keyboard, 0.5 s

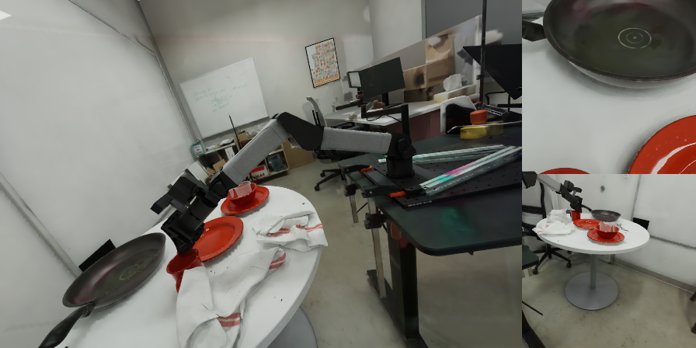R -339 303 451, -85 52 8, 9 0 100, 30. Camera 391, -10 30 95, 95 30 0

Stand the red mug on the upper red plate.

> d1 f2 s1 x1
